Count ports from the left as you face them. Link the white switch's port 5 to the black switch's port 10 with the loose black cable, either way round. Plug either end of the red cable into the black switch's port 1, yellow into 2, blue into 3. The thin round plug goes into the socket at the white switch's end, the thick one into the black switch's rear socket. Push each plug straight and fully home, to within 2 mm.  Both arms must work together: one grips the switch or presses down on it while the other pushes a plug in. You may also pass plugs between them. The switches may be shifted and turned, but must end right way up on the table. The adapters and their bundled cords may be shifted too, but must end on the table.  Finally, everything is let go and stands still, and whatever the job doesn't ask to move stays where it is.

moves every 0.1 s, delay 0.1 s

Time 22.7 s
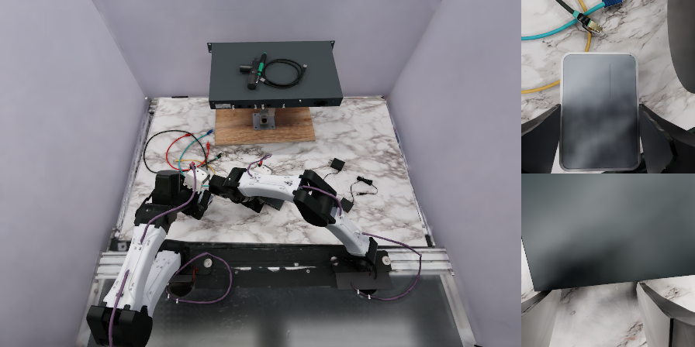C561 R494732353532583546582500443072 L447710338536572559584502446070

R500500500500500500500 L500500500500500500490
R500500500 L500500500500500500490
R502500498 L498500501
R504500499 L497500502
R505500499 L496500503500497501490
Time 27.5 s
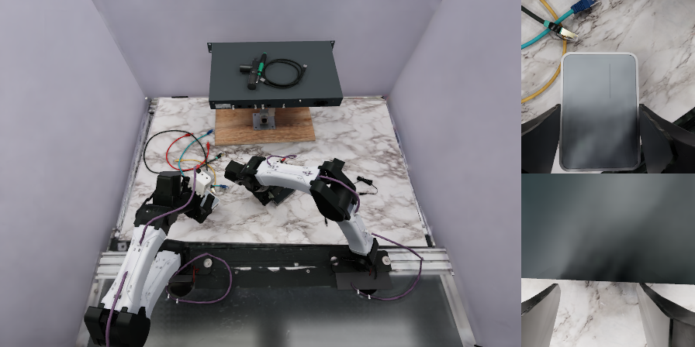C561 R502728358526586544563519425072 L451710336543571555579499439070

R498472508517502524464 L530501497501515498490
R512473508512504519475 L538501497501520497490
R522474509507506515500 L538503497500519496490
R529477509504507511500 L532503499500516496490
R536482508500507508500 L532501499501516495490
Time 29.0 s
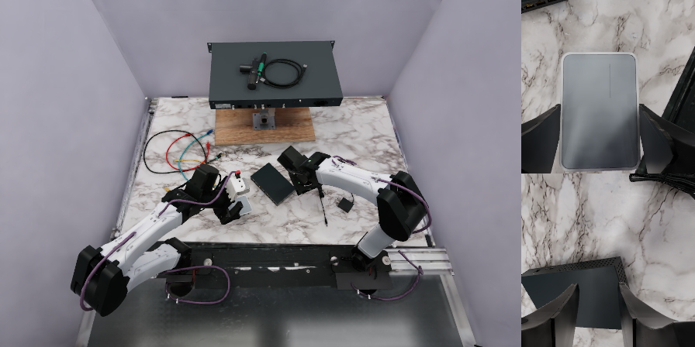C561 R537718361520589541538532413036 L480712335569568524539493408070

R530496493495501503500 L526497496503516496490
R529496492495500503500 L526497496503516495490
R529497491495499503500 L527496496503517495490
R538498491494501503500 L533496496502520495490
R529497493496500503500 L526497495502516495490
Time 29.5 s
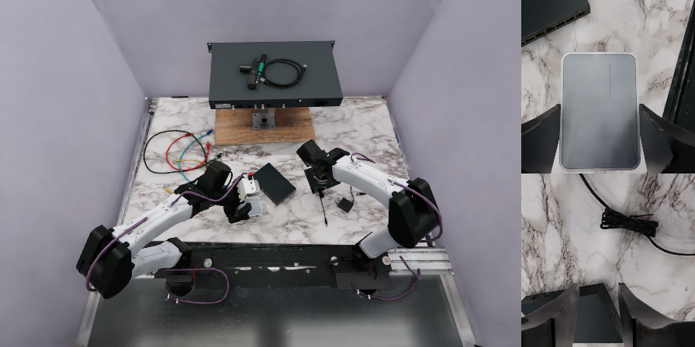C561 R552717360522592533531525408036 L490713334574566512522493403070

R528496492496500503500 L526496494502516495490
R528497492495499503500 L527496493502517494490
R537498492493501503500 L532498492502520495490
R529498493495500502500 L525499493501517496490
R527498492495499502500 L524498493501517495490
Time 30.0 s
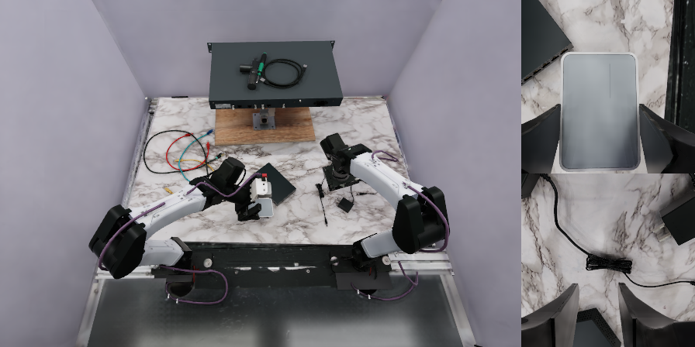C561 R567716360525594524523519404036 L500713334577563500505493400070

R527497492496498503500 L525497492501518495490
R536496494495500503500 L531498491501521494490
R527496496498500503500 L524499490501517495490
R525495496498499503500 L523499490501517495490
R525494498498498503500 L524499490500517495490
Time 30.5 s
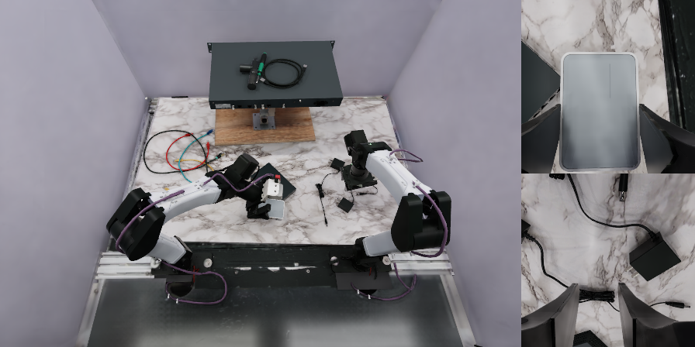C561 R581716358527595514516510402036 L509713334578561487488494401070

R535493499497500503500 L531499490500520495490
R527492502 L523501489499516497490
R525495505499499503500 L525506488499514497490
R527500505498499503500 L529509488498512498490
R529502505497500503500 L532510489498512498490
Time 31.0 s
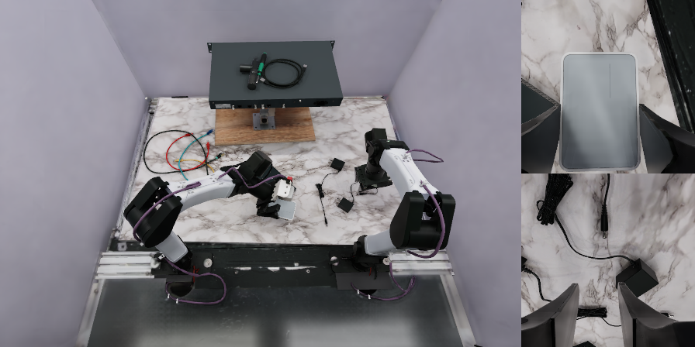C561 R594715356526596507511504401036 L519714334578559477474497404070

R525511505 L538513492498509498490
R514518507501497502500 L537513494499506497490
R507524508502496502500 L538513495499504497490
R505524507502497502500 L530511496498502498490
R502518506503497502500 L518512497
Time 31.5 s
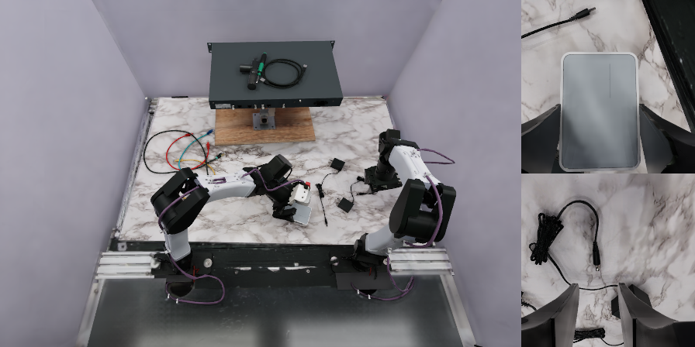C561 R603720356525597499507497400036 L533720333576558470465497406070

R500509507504497501500 L507515499
R498505507505497501500 L502517499
R498504506504498501500 L499520498
R498504504504498501500 L496522496
R497504504503498502500 L494520494498500503490
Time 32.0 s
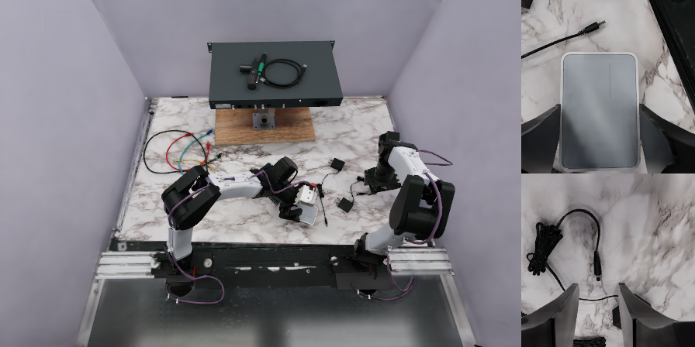C561 R604722356526597500508498400036 L538723334578555470465499406070

R497503503503498502500 L492520493498500503490
R498500504503498501500 L492520493498500503490
R499499503 L492522493498500503490
L492523493497500504490
R500498500 L492522493497500504490
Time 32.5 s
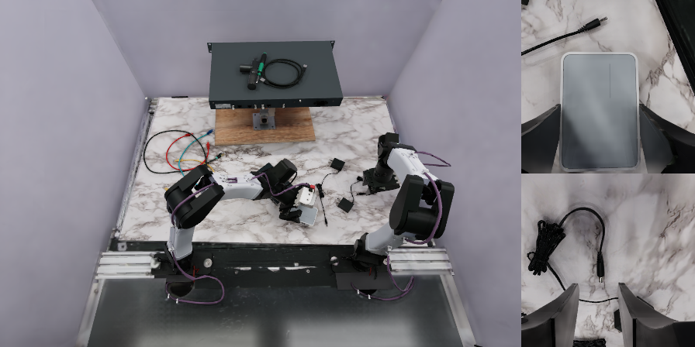C561 R603724357524597502510500400036 L539726335578555471465499406070

R500498500 L492518493497500504490
R500498499 L491515493497500504490
R500498500 L491513492497500504490
R500498499 L491513492497500504490
L491513492497500504490
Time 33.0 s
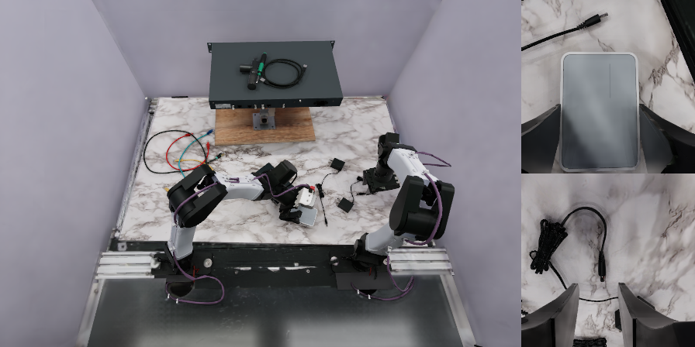C561 R603724357524597503510501400036 L539727335578555470465499406070

L491513492497500504490
L492512493498500503490
L495508495
L495506496
L495506496
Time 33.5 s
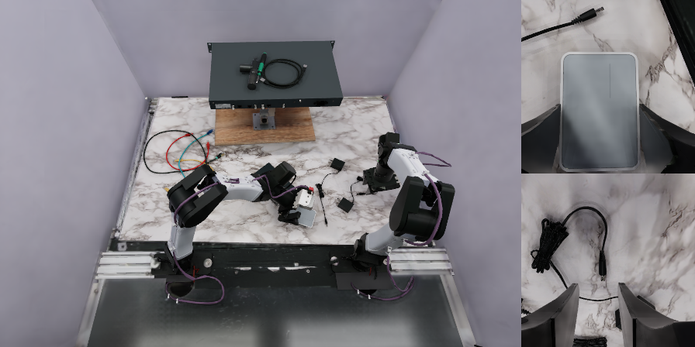C561 R603723358524597503510501400036 L538729334578555470466498406070

L495506496499501503490
R500506499499500501500 L495505504500499502490
R500512499499500502500 L495504512500497502490
R500516500499500503500 L495504512500497502521
R501519502500500504500 L496504510500498502521
R501521505500499504500 L496503509501498502518
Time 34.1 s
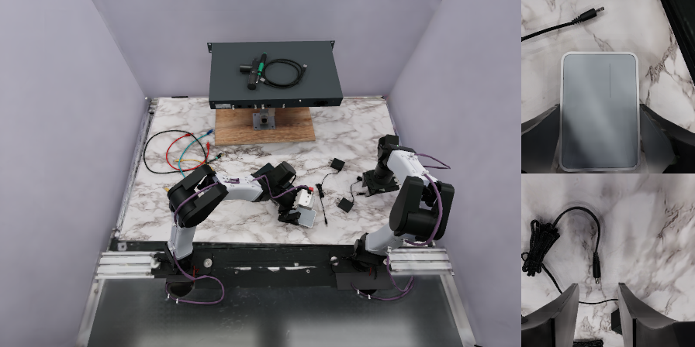C561 R603725356523597502510500400036 L538730334578555470466497406080

R501523505499499504500 L498500508
R500524505499499505500 L500488508
R500524505500499505500 L500478507
R500518505500499504500 L501469507
R500512505 L503459508502499497500
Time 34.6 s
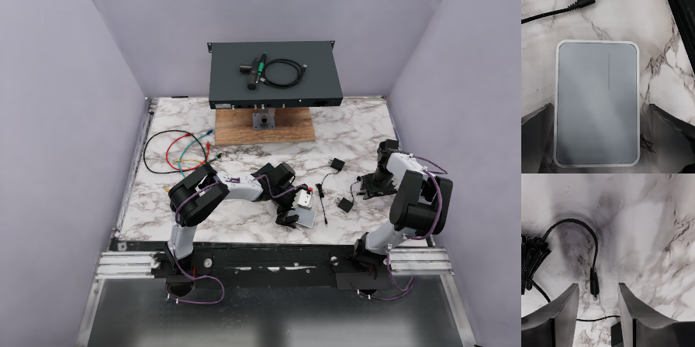C561 R603732356519598501509499400036 L536731334576558470467494406089

R500507506 L504450508503499496500
R500506505 L505445509504499495500
R500506504500499501464 L505453509519511489500
R501506504500500501464 L504465507534522484500
R501505503500500501478 L502476506547532480500
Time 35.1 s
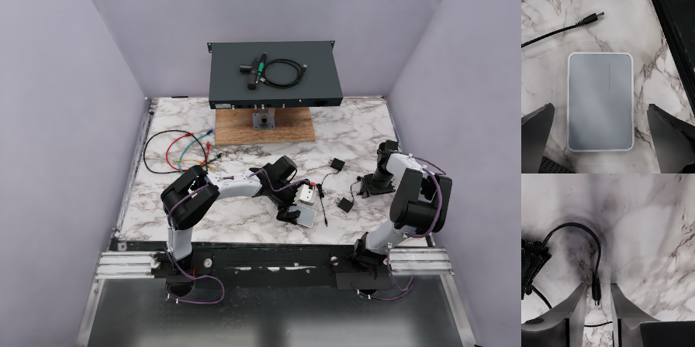C561 R603733357518598502510500401015 L536722335576558470464500407089

R500504502500500501493 L501482504554537479500
R500504502500500500493 L490484513547526487500
R500504502500500500493 L482481522539514495500
R501504502 L483478524528505498500
R501504502 L476479527523498503500
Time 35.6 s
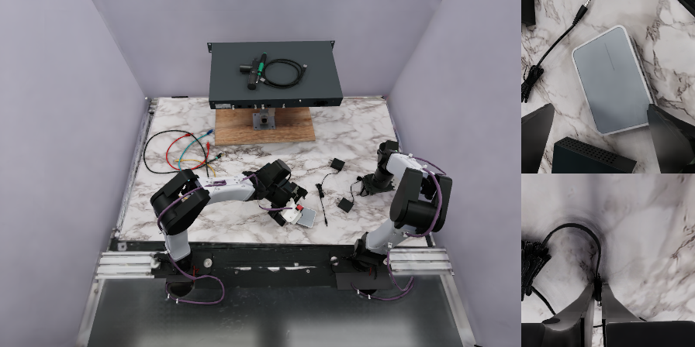C561 R603733357517599502510500401007 L532721337574562475441543432089

R500504502 L467485530520494507500
R501504502 L468491525515493508500
R500504502 L465491526515492510500
R500504502 L463491527516491510500
R501504502 L468491523514492509500
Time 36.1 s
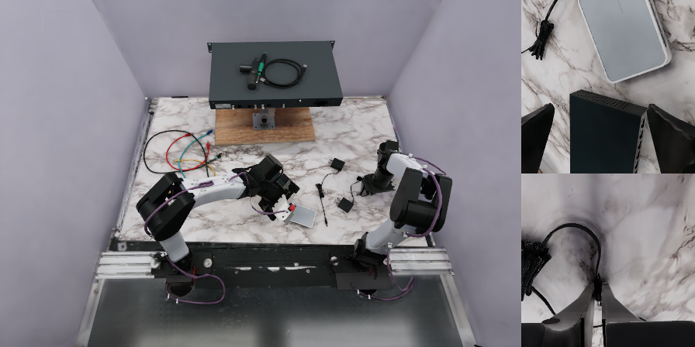C561 R603733357517599502511500401007 L523718346569572492440551438089

R501504502 L464490525515491509500
R501504502 L463489528516490510500
R501504502 L467490524514492509500
R500504502 L464489526515491510500
R500504502 L462489528516490510500
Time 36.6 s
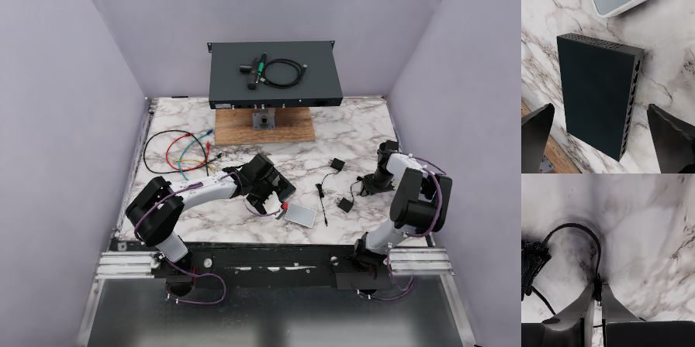C561 R603733357517599502511500401007 L511718353560580510440552439089

R501504502 L467490524514491509500
R501504502 L466490524514491509500
R501504502 L470490523514492508500
R500504502 L470491522513493508500
R500504502 L478490519511494505500
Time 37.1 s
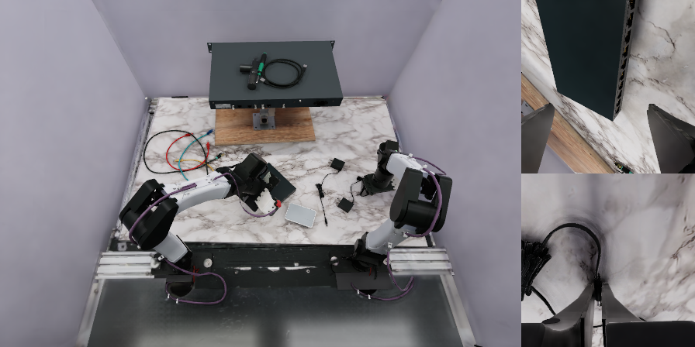C561 R603733357517599502511500401007 L499719360548584525439552440089

R500504502 L485492516510496503460
R501504502 L491495513509497501460
R501504502 L493497512508498500460
R501504502 L495496512508498499471
R500504502 L496495513507498499475
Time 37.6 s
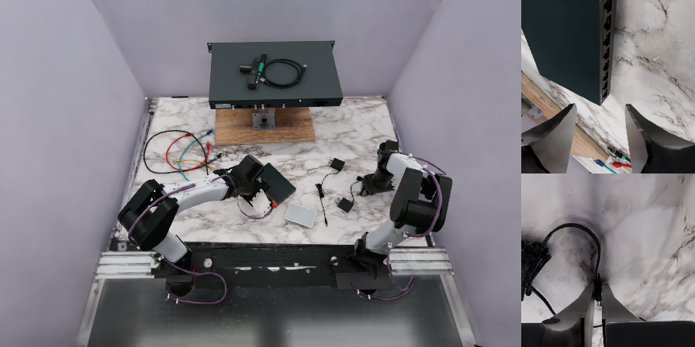C561 R603733357517599502511500401007 L494722363541586532438552440041

R500504502 L497497512507498499488
R501504502 L497498512506498500500
R501504502 L496500511506498500500
R501504502 L497499510505499500500
R501504502 L498498509504499500500
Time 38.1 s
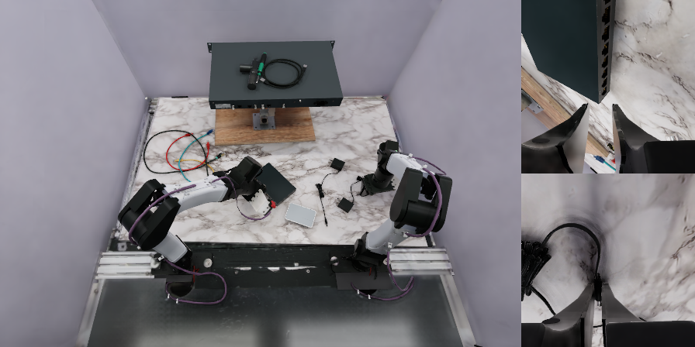C561 R603733357517599502511500401007 L493723364540584535439554441022

R501504502 L499496508504499500500
R501504502 L500495508504499499500
R500504502 L500495508503499499500
R501504502 L499496507503500499500
R501504502 L499496506
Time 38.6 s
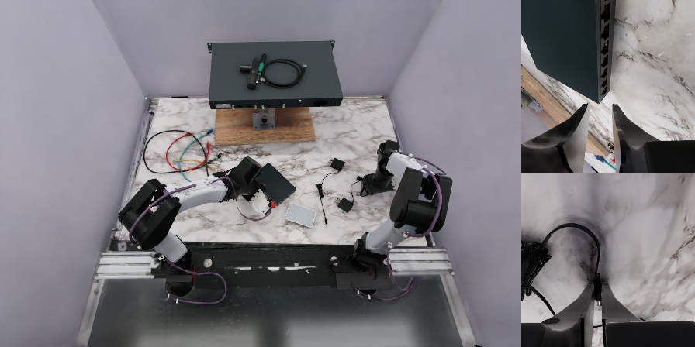C561 R603733357517599502511500401007 L493724365540584536439554442022

R500504502 L500497504
R500504502 L500498502
R501504502
R501504502
R500504502
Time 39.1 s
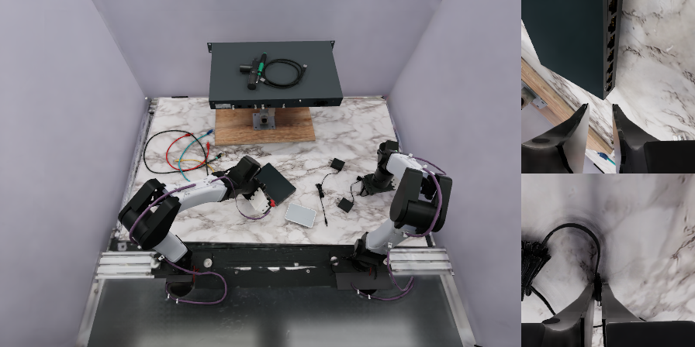C561 R603733357517599502511500401007 L492723366541583538439556443022

R500504502
R500490501 L502502500
R500476501 L504505501
R496465501500499500493 L506508501
R493455504501498499493 L508511501
R481458508502493498493 L509511501
R469464509502489498493 L509510502500501499500
R458476510501485498493 L509509501
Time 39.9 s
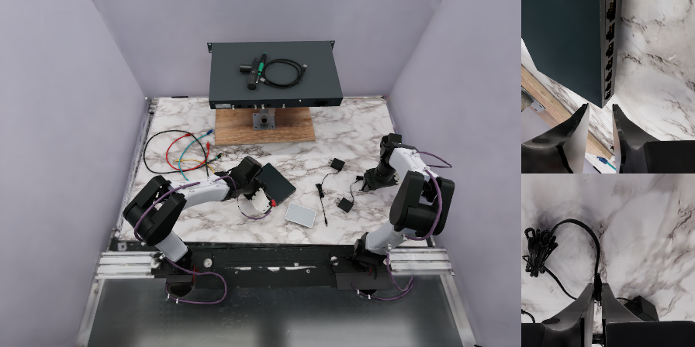C561 R600725358517599503515500401007 L493726367540583538439556443022

R456483511501485497493 L510508500
R465486512502489497493 L509507499
R466488514503489496493 L509507499
R465490516503489495493 L509508499
R468492515502490495493 L509507499500501499500
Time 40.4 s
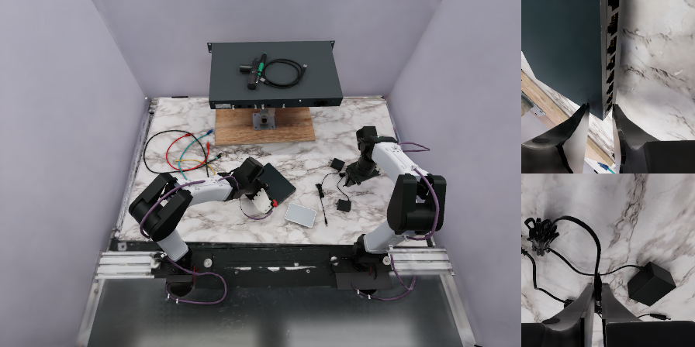C561 R584721362516598507535501406007 L495728369541583539439556444022

R465493516502489495493 L508505498
R465493516502489495493 L507502498
R469493515502490495493 L505501497
R464493516502488496493 L504502496
R463493516503488496493 L504502496
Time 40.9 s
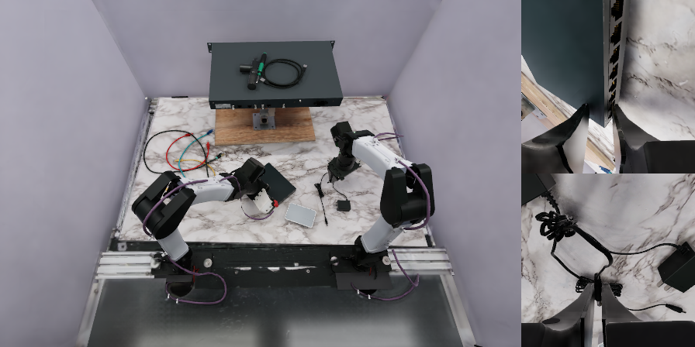C561 R569721367517598511552501415007 L496729369542582539439557445022

R468493515503489496493 L504502496
R465495515503490496493 L503502496
R464497517503491496493 L501502498
R464502518503493496493 L500502499
R465505516502496496493
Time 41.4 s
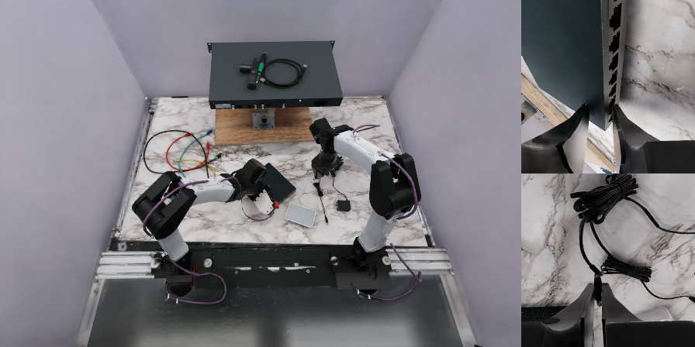C561 R555722372516598514565500424007 L497729368542582538439557445022

R469508514502499497493
R471507515503502497493
R470507515504502498493
R469507515504502498493
R473503516504502499493
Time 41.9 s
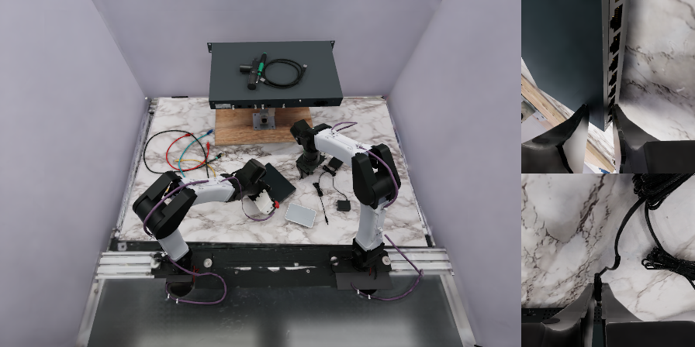C561 R543728375517598512568497426007 L497730368542582538439557445022

R477499519505502499493
R481495519505502499493
R483493519505502499493
R483494517504502498493
R483495515503501498493
